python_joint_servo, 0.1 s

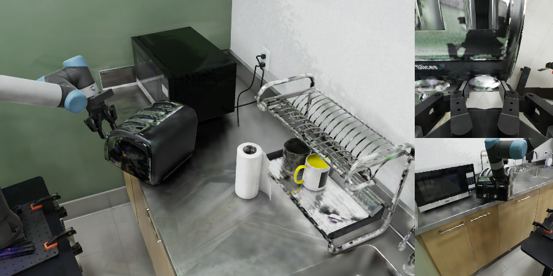R joints -171 -88 118 -125 -114 76, 468 104 135, 15 -39 -91, -93 -36 0, 46. Camera 122 -1112 1009, 44 67 -60, 83 -55 0
arm.servo_j([-2.991, -1.536, 2.051, -2.190, -1.994, 1.328])
arm.gripper.move(0.046)

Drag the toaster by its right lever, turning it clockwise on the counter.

arm.servo_j([-2.978, -1.524, 2.040, -2.181, -1.996, 1.348])
arm.gripper.move(0.007)
